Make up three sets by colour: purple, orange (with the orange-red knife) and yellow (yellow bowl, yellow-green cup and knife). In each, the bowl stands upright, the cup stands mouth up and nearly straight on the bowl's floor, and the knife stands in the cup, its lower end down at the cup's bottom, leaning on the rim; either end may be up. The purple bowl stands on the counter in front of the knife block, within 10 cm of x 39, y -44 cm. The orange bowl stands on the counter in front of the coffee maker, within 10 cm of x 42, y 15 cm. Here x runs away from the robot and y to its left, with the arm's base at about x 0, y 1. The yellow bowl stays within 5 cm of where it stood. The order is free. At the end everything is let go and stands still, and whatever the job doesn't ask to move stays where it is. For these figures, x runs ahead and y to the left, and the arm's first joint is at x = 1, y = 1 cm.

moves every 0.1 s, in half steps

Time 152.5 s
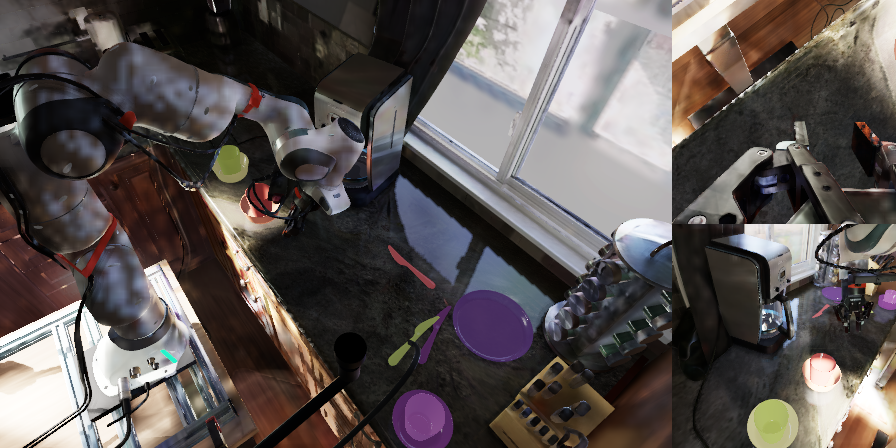C549 R470703418455589500504502600038e409580368

R578526434499472471500
R563522446500476477500
R564522446500476477500
R570524443502472475500
R580526436501470473500
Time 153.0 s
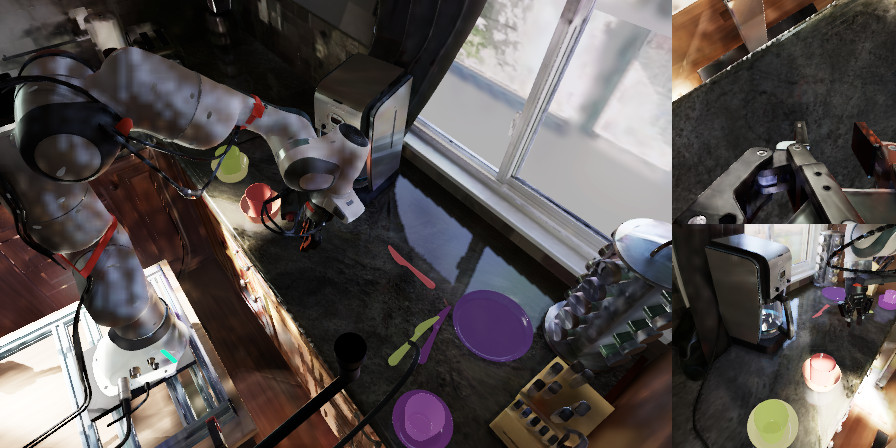C549 R481706408467594496491501600038e409580367

R563522448500476477500
R564522446502474477500
R570522444502472477500
R578524436504470474500
R563520446503476479500
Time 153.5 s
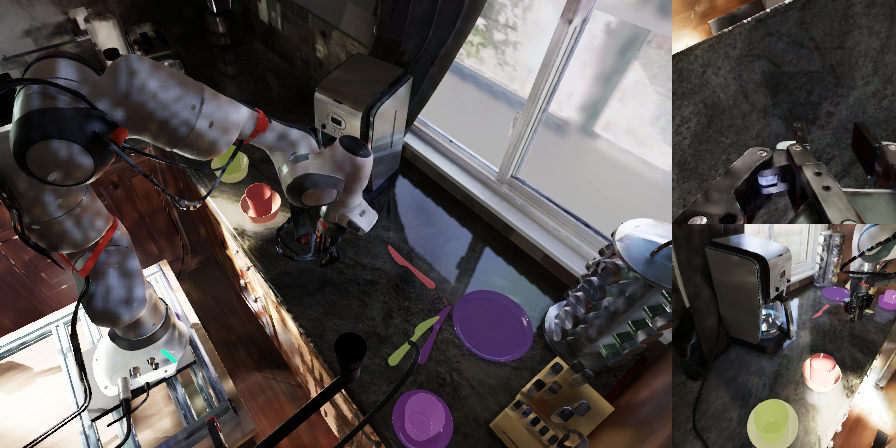C549 R493709398480598496479500598038e410580365

R564520444503474479500
R567520441503472479500
R576520435502470477500
R563518446501474481500
R564518444501474481500
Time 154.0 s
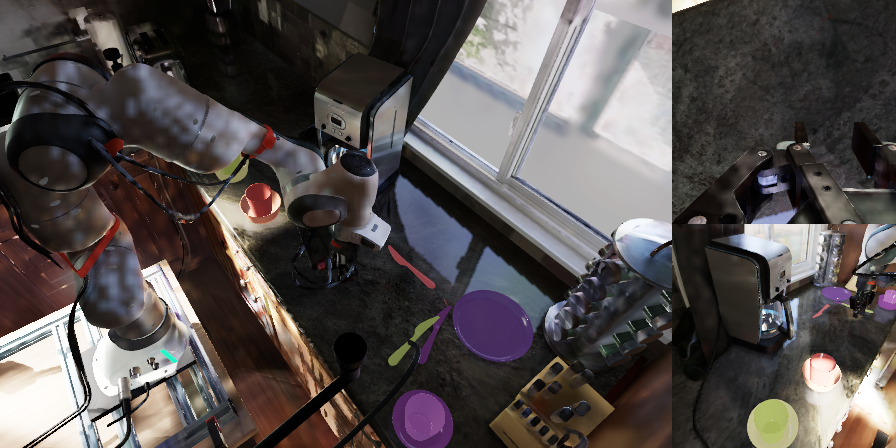C549 R503710388490600498468498595038e411581364

R567518441503472479500
R575518433504470476500
R560516445504476482500
R558516446504476482500
R563514446508476481500
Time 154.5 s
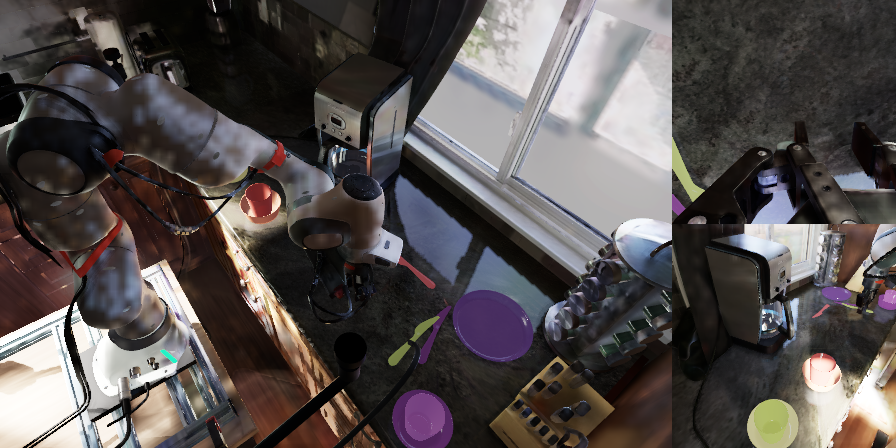C549 R513712377500600501456499590038e414581363

R573514440509474479500
R562512451506478484500
R564510446504478484500
R572508444506476484500
R580508436508474481500
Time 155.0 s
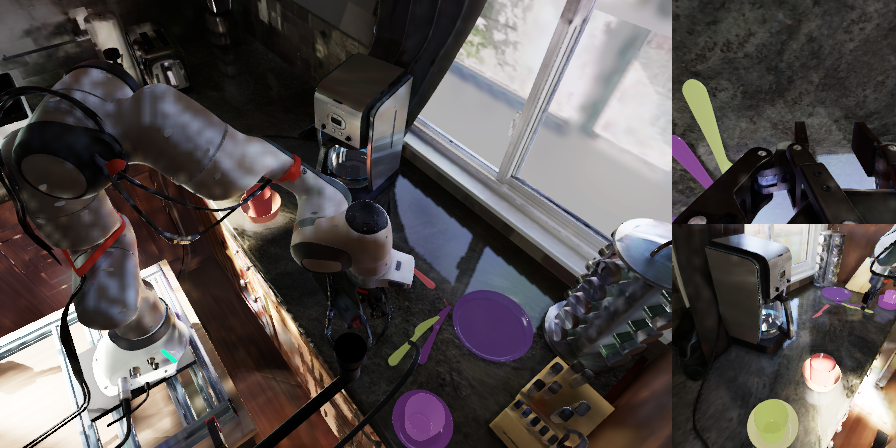C549 R521713367508599509446497584038e418583362

R568508445504480484500
R568508443502480485500
R565508448502480485500
R563506455502482485500
R558508454501484487500
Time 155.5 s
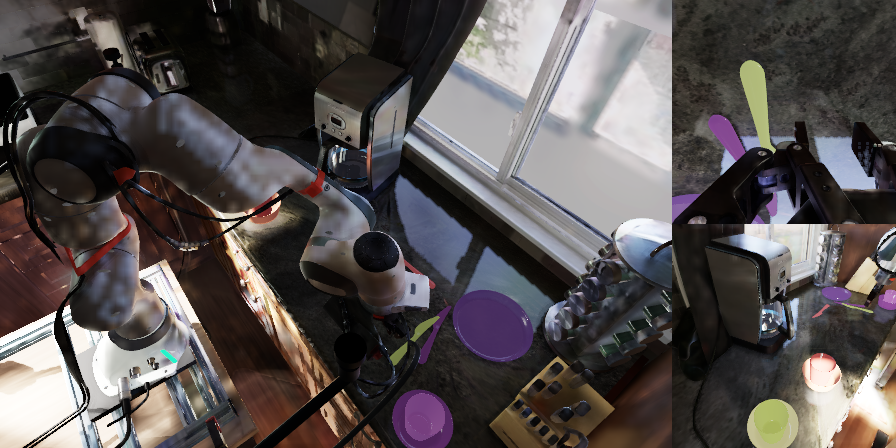C549 R529713356514598515439497579038e423584361

R553508459499484490500
R547508467499486490500
R541508475500486492500
R536506480500488494500
R533506483498488494500
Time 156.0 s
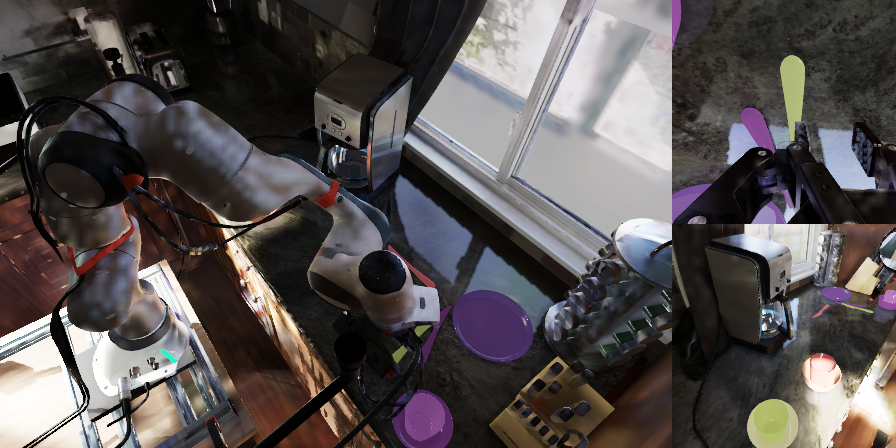C549 R534713350518597517435498576038e427586361

R526506489499490496500
R527506491499490496500
R526506489499492496500
R526506489499492496500
R524506488501492498500
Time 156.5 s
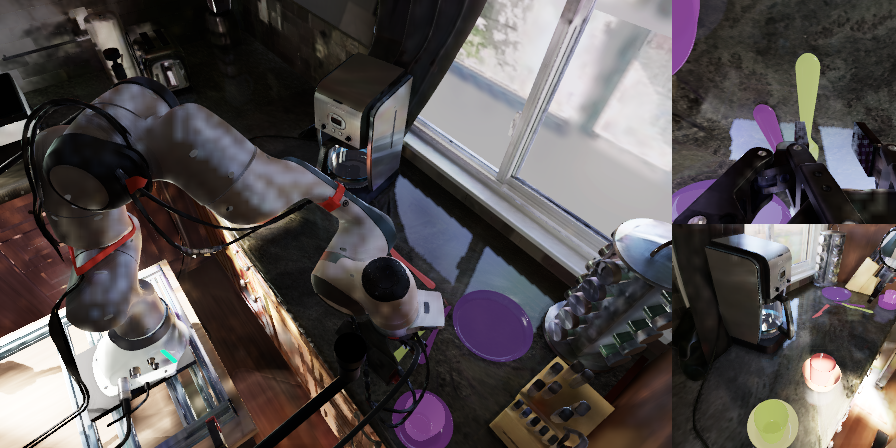C549 R536713348519596518433499575038e428587360

R521506493499492498500
R519506495499492498500
R518506497498492499500
R516506500498494499500
R516506500498494499500
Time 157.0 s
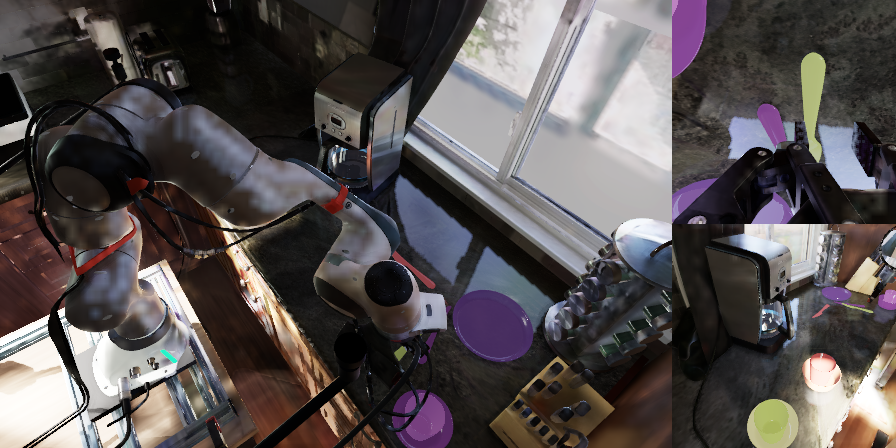C549 R537713348519596519433499574038e429587360

R514506498498494499500
R512506499
R510506497
R506504498
hold
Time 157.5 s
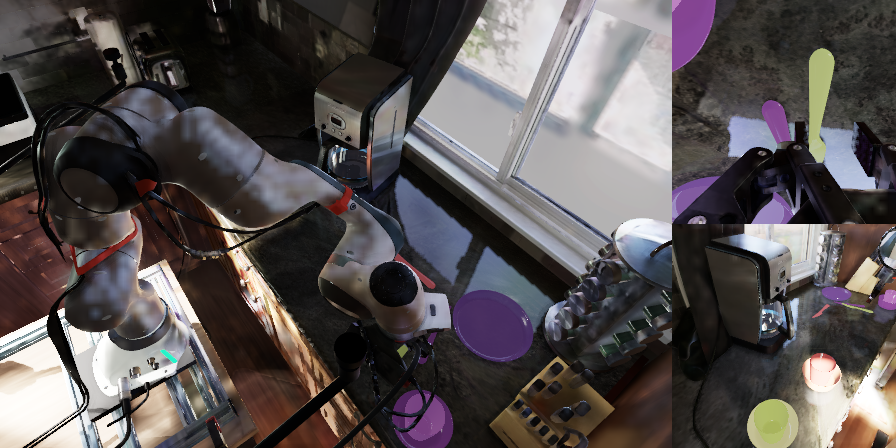C549 R539714348519596519431499572038e431588360

hold
hold
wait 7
R495518497
R492536494
R492538492
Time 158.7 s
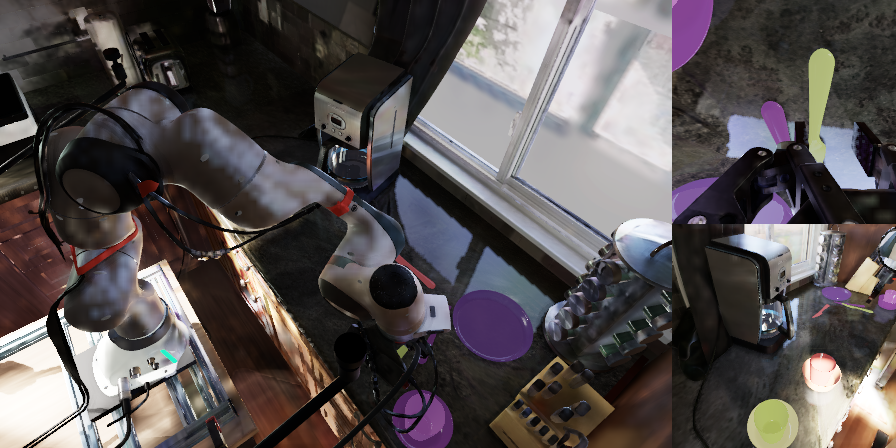C549 R539715348519596520431499572038e431588360

R491548490
R494550491
R496544493
R496540493
R496536493
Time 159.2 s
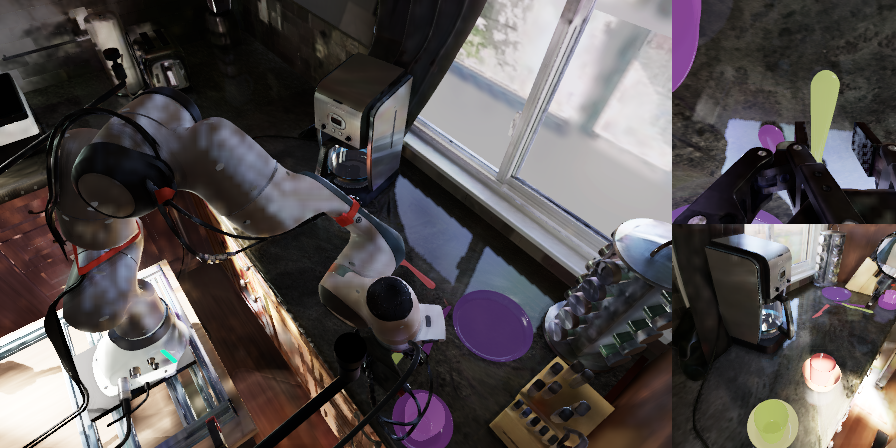C549 R538722347518596520431498572038e435590360

R498532494
R498530494
R498528494
R498524494
R498522494
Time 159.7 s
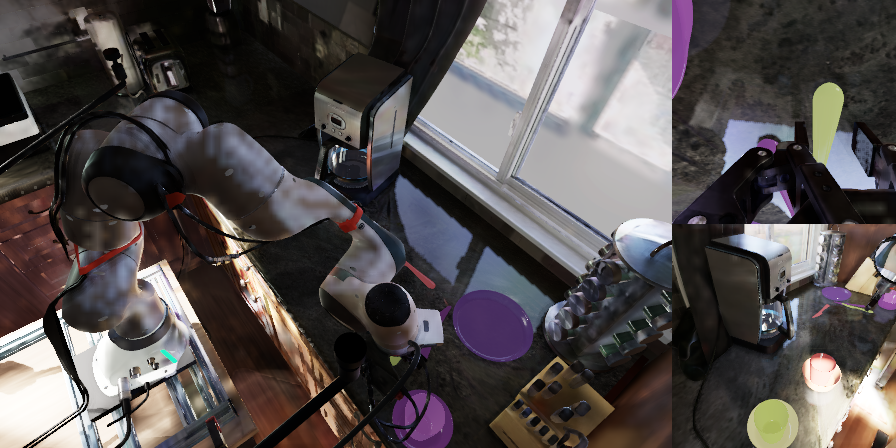C549 R537726347518596520431498572038e437592361

R498520494
R499516496
R501514496
R501510496
R501510496
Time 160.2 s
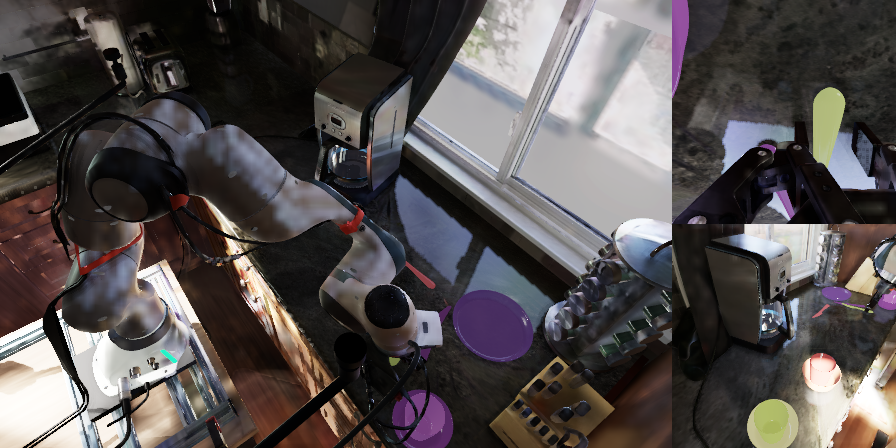C549 R537727347518596520431498572038e438592361

R501508496
R501508496
R499508496
R499506496
R498504499
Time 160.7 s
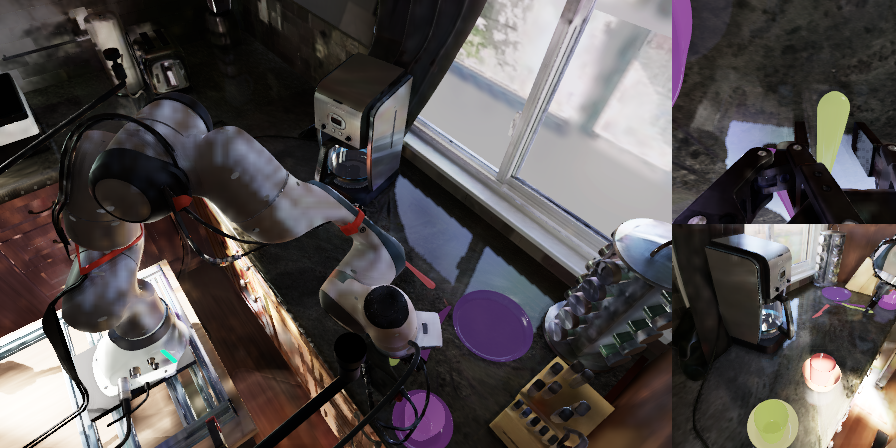C549 R538728346519596519431500572038e438593361

hold
hold
hold
hold
R498498501502498499462
R498498501502498499462
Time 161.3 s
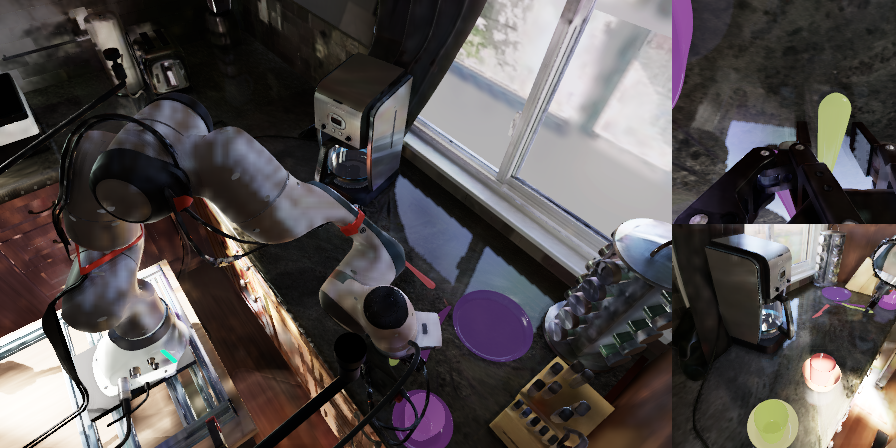C549 R538728346519596519431500572031e438593361

R498498501500498500465
R496496501500500500475
R496496501500500500482
R496496501500500500482
R496496501500500500482
R496496501
R496496501
R496496501
R496496501
R494482502
R495468503
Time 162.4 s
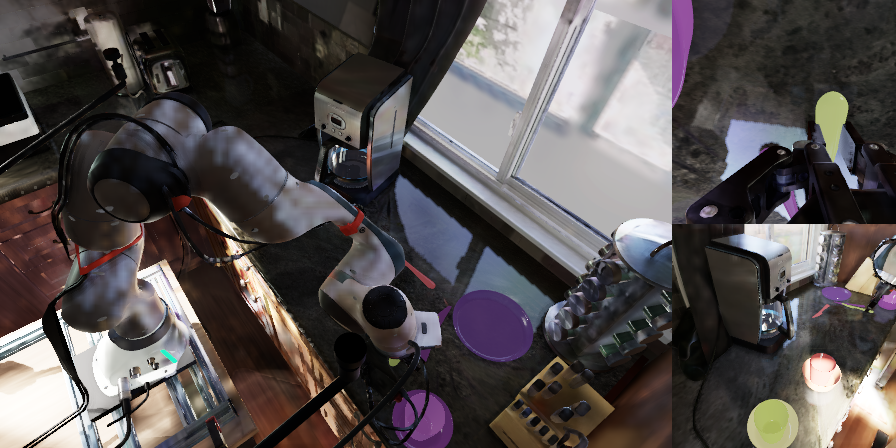C549 R538727346520596519430500572019e437592360

R493444506
R489424507
R487438507
R485458506
R485482504502502506490
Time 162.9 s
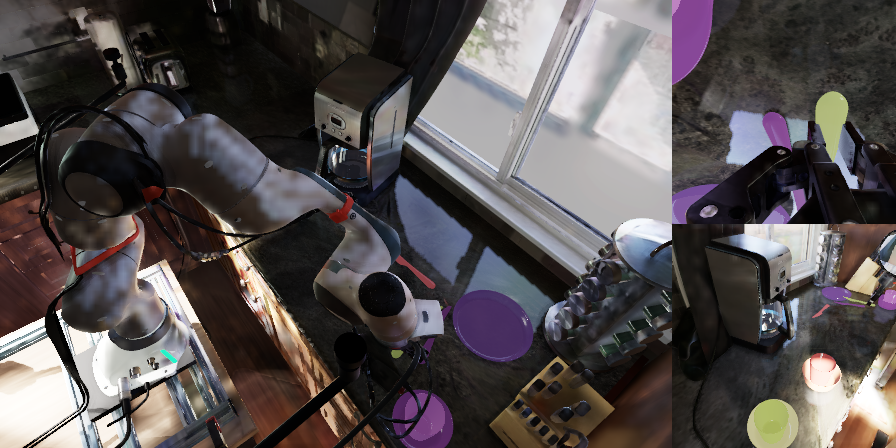C549 R538718347522596519430502571019e432589360

R486496502500502508490
R490502501500502508490
R494500502500502506490
hold
R504496501
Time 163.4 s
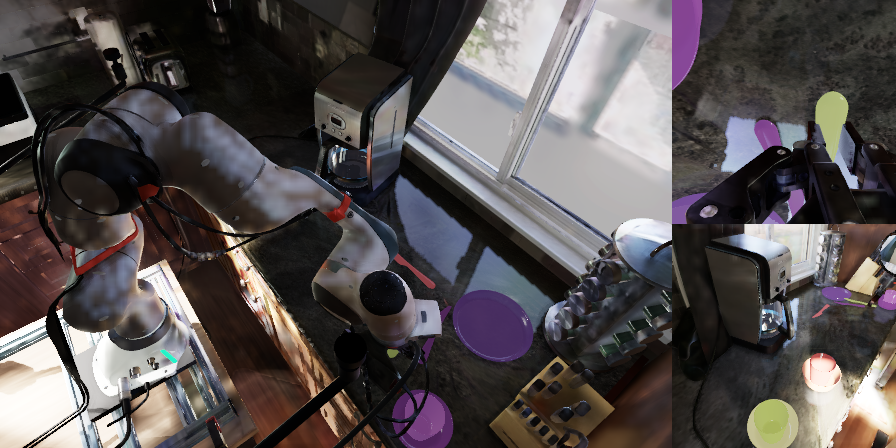C549 R536718347519596519430500572019e431588360

R506496500
R506496500
R506496498
R504498499
hold
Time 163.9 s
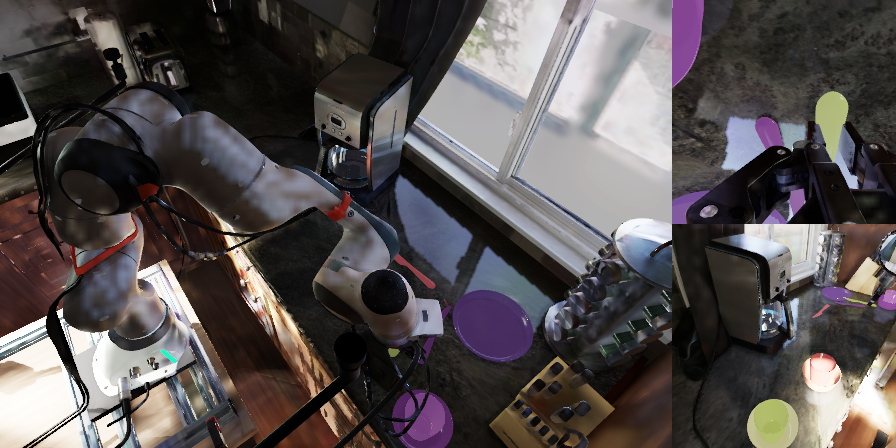C549 R536717347519596519430499572019e431588360

hold
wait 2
R482488519495496505490
R463476539492492508490
R460470544492492508490
R446462555492492508490
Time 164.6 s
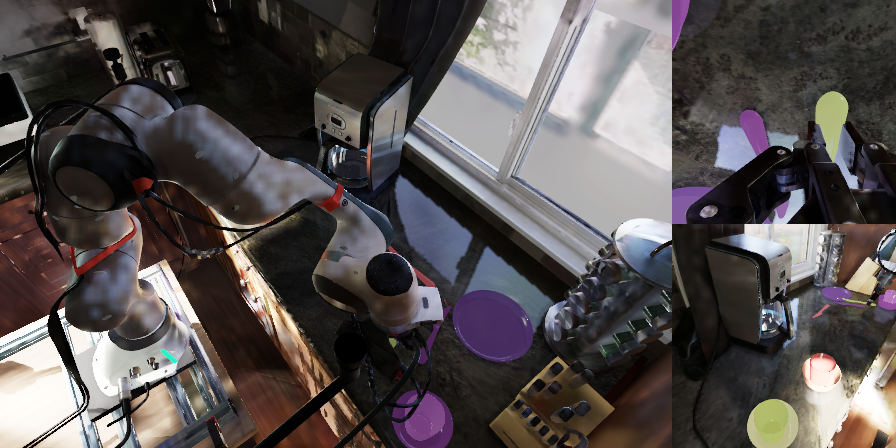C549 R534715351514598516428499569019e428587361

R434458556492492508490
R425456561490492509490
R436464548493494506490
R435464550495494505490
R433462551493494506490
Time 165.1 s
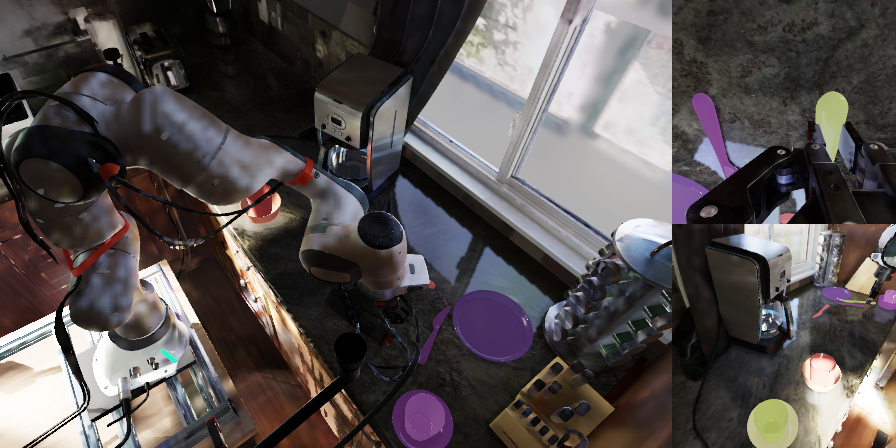C549 R524708361508599510424499565019e418583361

R428458558492492508490
R441466551495494505490
R440464555497494503490
R436462556495494503490
R431458561495494505490
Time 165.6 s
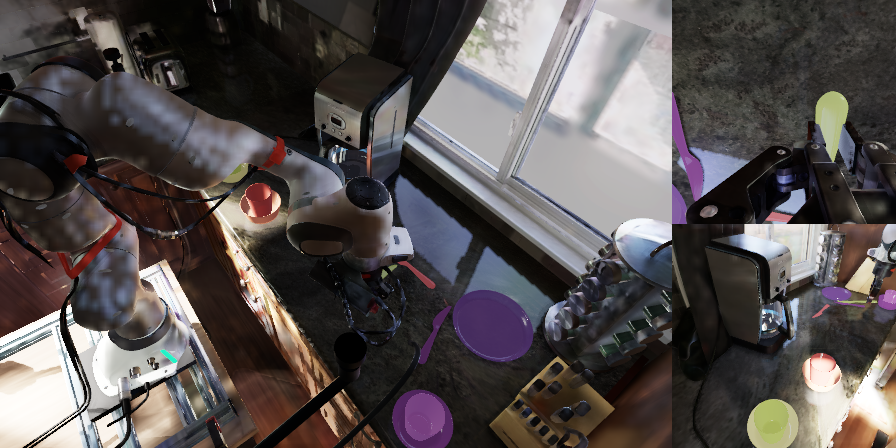C549 R515701370502600505422498562019e408580359

R443466552497494503490
R441464553496496501490
R437462554496496501490
R431458559497496503490
R443466550
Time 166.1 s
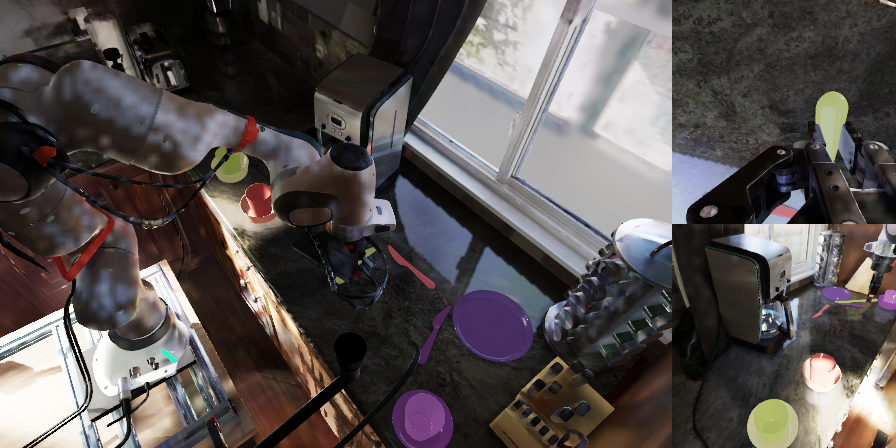C549 R505694380499600502420498560019e399579358

R443464550498496501490
R441462551498496501490
R435458558496496501490
R447468549
R443466552
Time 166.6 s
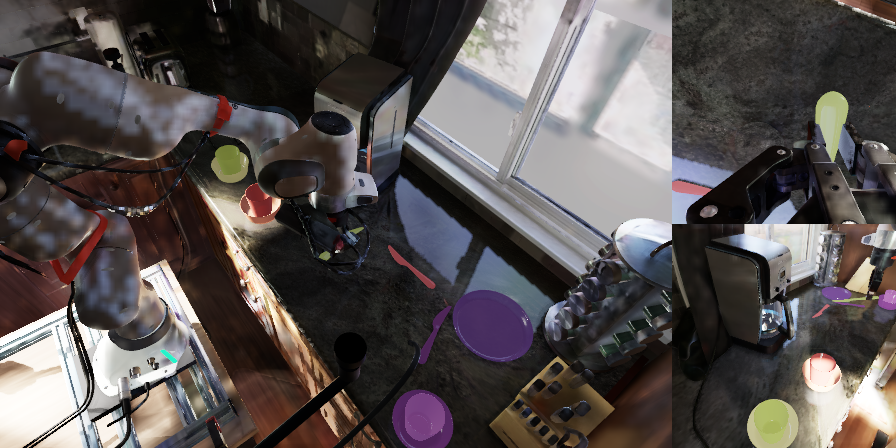C549 R496686389497600500419498559019e390578356

R440468555498496501490
R433464561
R447472551
R446472553498496501490
R440474557497494503490
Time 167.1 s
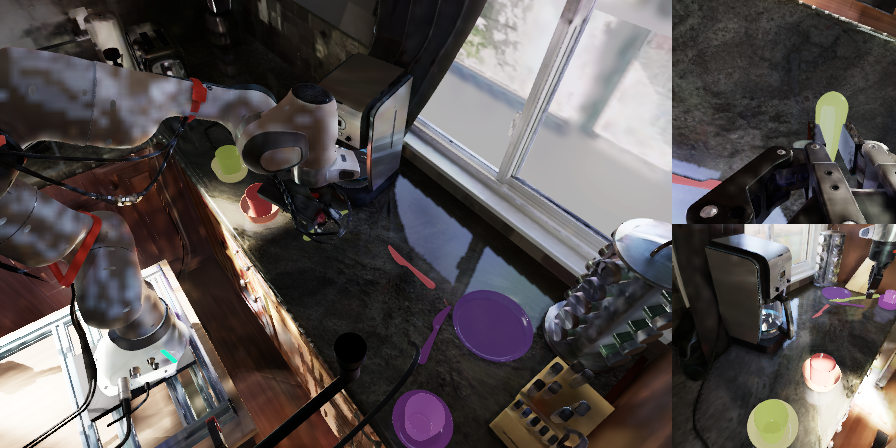C549 R487680398496600497418498558019e384579354

R434474565495494503490
R446478555497494503490
R447478559497494503490
R446476564495492503490
R441474573493492506490
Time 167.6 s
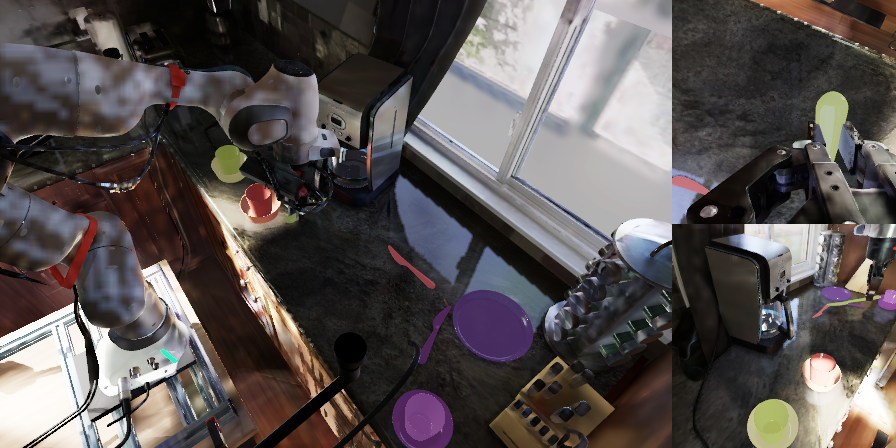C549 R476676407494599492416499555019e380579353

R453478564495494505490
R449482567495492505490
R446484570494492508490
R438484580492492510490e513496528
R452488570494492510490e513496528
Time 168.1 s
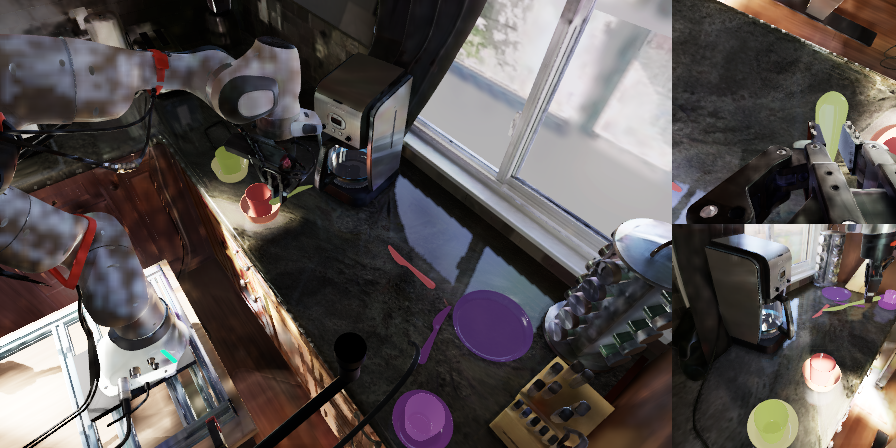C549 R466672417492599485414501551019e380579354

R450492577495492512490
R447496582493492514490
R439496590491490515490
R450498579495492514490
R448500584493492514490
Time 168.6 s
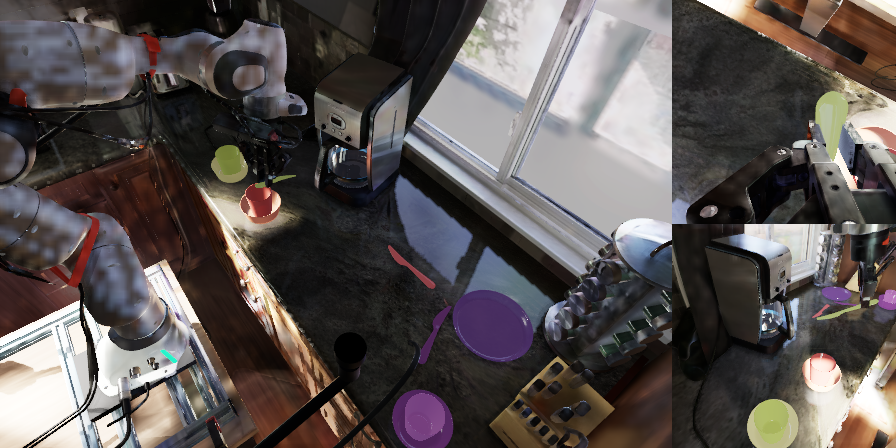C549 R457670427490597477411502546019e383579358

R444500585491492515490
R435502593490490517490
R445502583491492515490
R444506585491490515490
R442506585490490517490
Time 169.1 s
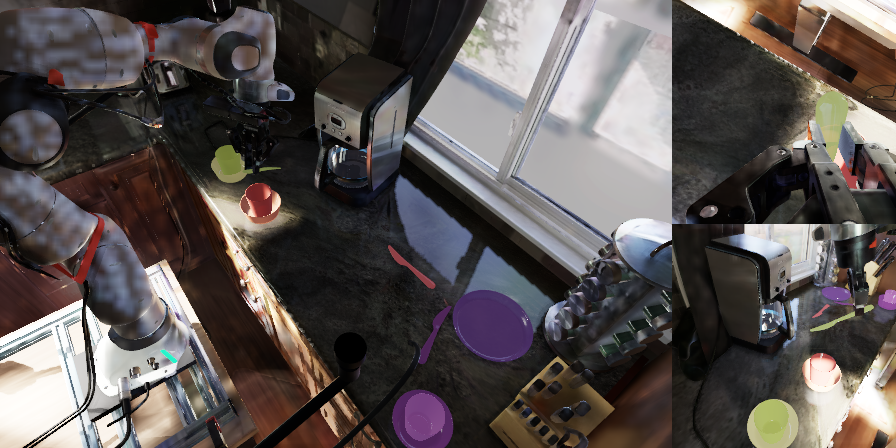C549 R448669438487594468409501541019e389579365

R435506593486488518490
R446506580489490515490
R446508584487490514490
R446508584485490514490
R439508590483488515490
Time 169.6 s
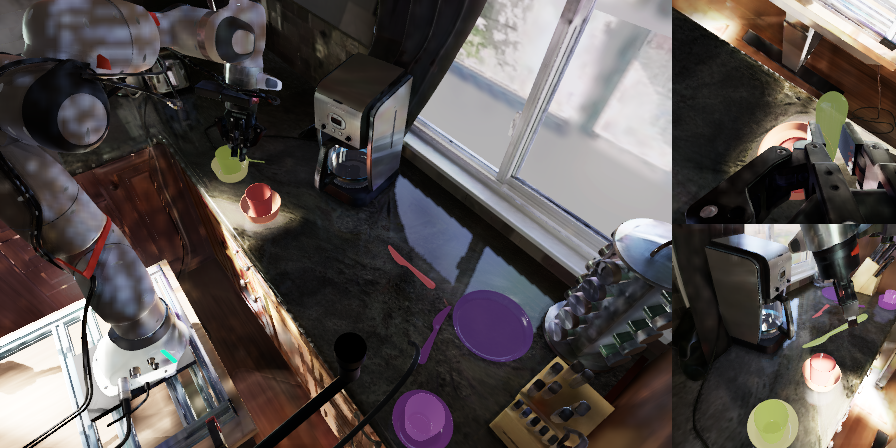C549 R437669450484590458406499535019e397580374

R452510579487488512490
R451512581487488512490
R449510582485488512490
R441508590481486513490
R452508577486488510490
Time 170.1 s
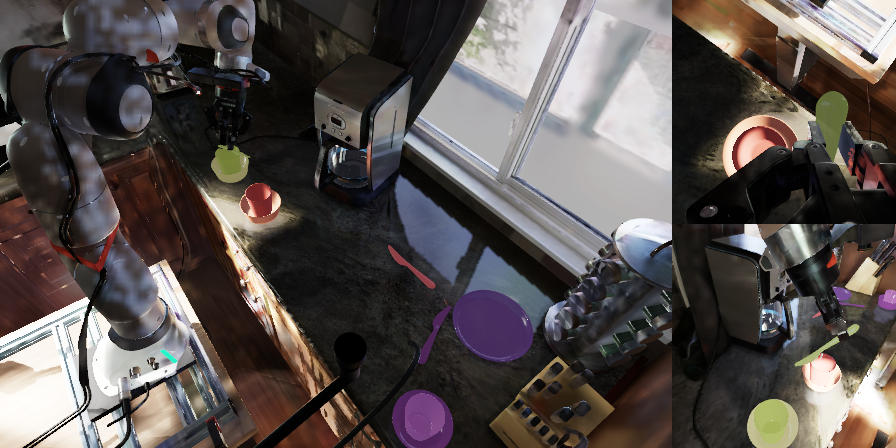C549 R428669461484584448404500529019e405584386

R449512582484488510490
R445512583485488512490
R446510580485490512490
R444514585485490512490
R442514587483488513490
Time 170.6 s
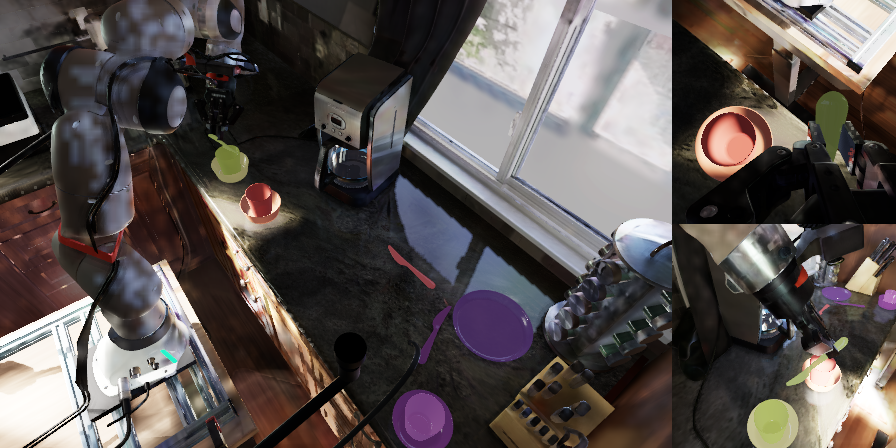C549 R419670471486577438403500523019e412592400

R444516585485488512490
R447518582487490512490
R460526568490494511490
R471532555492496510490
R483546544496498509490
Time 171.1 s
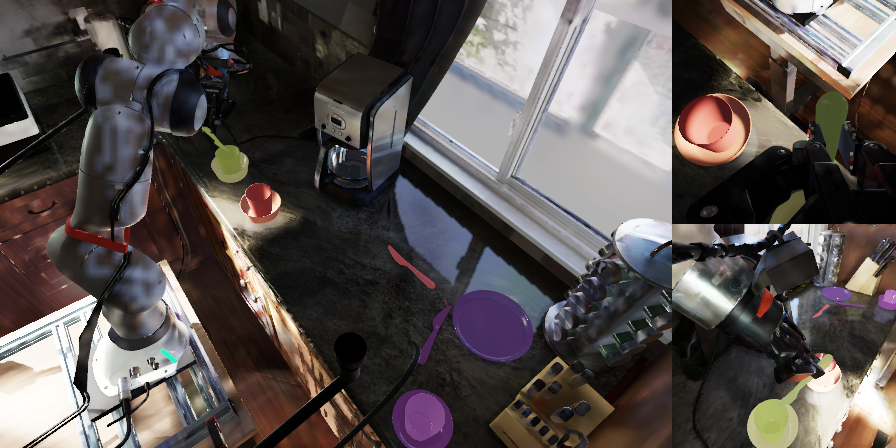C549 R413673481487572431402500518019e414603414

R487556537498498509490
R488566534500498508490
R488576534502498508490
R487580537504498507490
R486578535504498507490
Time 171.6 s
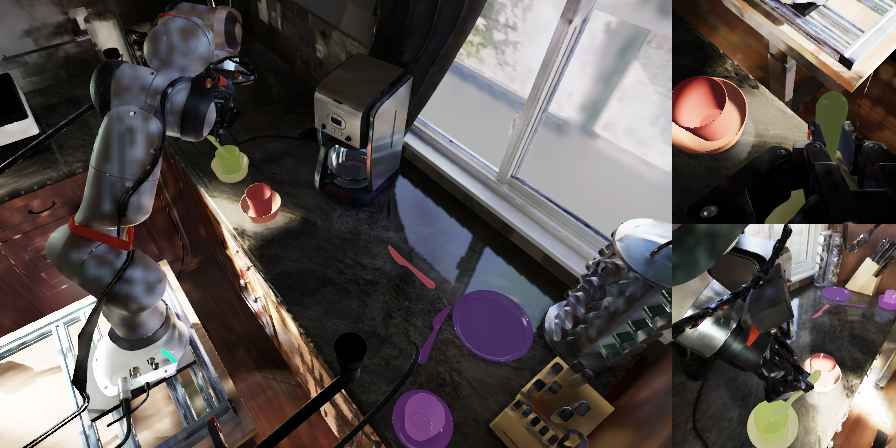C549 R413683483487570430402499518019e415609419

R488568532504500507490
R487558530505500505490
R487550528505500505490
R487542528505498505490
R486534524505498505490
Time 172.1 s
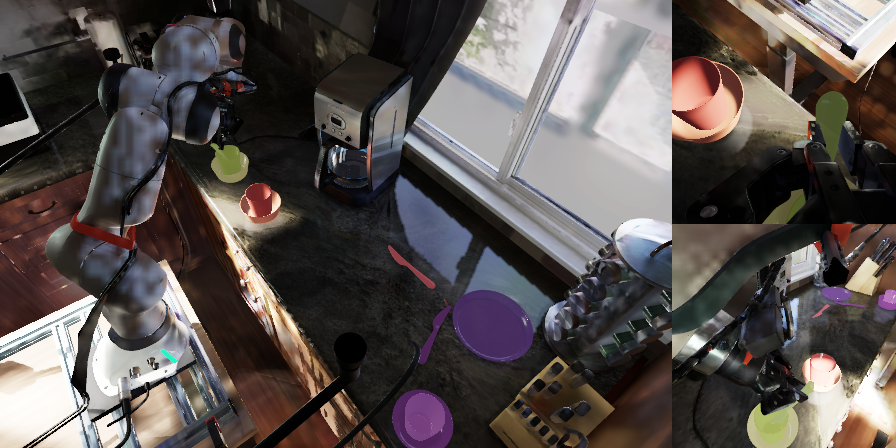C549 R413690485486570430402499518019e416612421

R486534524505498505490
R486534524506498507490
R488534524506498507490
R488534524506498507490
R488534524505498505490
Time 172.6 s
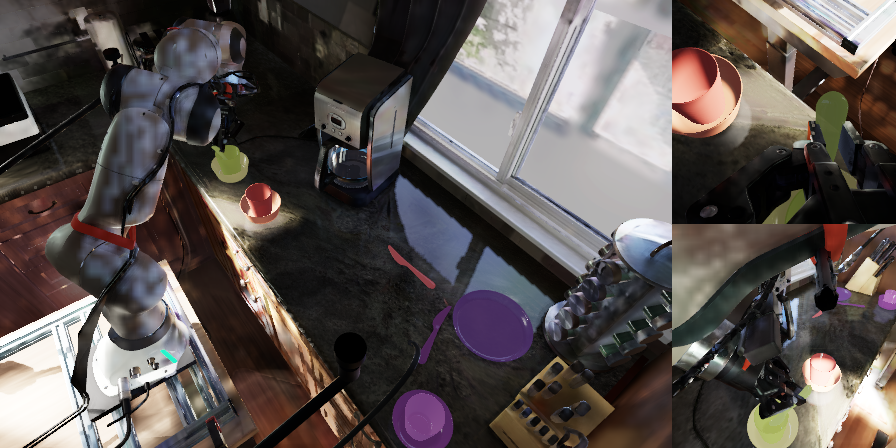C549 R413693486487570430402499518019e416613422

R487530522505498505490
R485526521505498505490
R485522521504498507490
R487520520504498507490
R487518520504498507490
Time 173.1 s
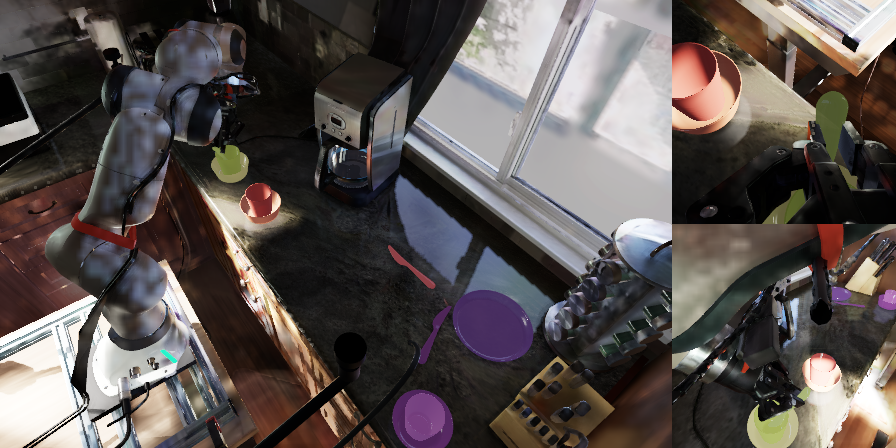C549 R413694486487570430402499518019e416614423

R486518518504498507490
R488516516503498505490
R490512511503498505490
R493506506
hold
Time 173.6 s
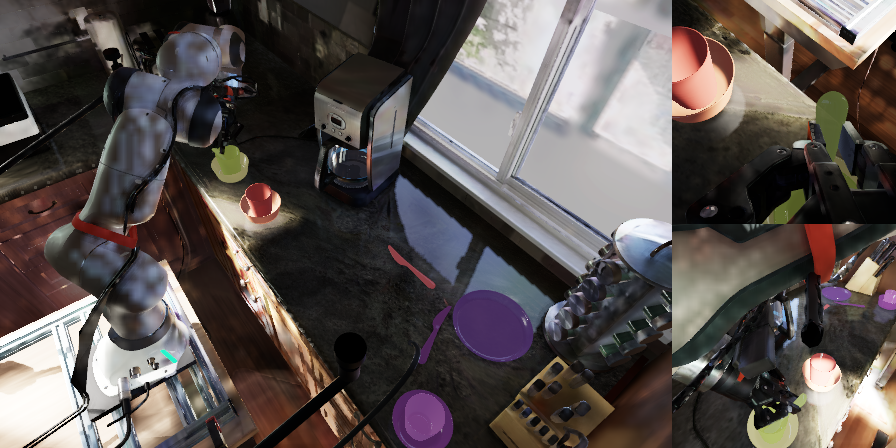C549 R412697489487571431401498517019e416616424

R498496501
R498496499
R497496497
R497498497
R499498496
